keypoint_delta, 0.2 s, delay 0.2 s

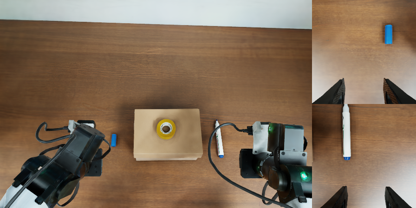R 264 680 144, 0 93 38, 100 -1 1, 40. L -170 688 153, -3 91 41, 100 2 1, 39. Camera 811, 2 91 40, 100 -2 0

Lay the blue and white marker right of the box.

R501486500503495512494495513 L501480506511491516502495515
